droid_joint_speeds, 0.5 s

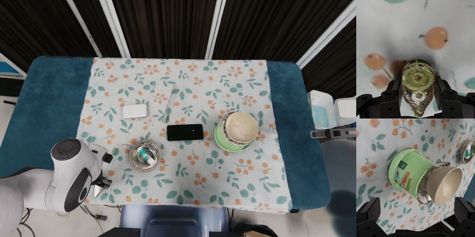R joints 4 11 -46 -120 43 94 61, 442 -433 253, 10 70 -70, -28 70 66, 85. L joints 3 4 7 -167 15 158 -32, 275 305 22, -22 7 -97, -29 -96 0, 35. Camera 251 -2 828, 36 1 -93, 4 -100 1

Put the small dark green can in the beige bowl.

[0.00, 0.00, 0.00, 0.00, 0.00, 0.00, 0.00, 0.00, -0.07, -0.50, -0.09, 0.00, -0.19, -0.51, 0.00, 1.00]
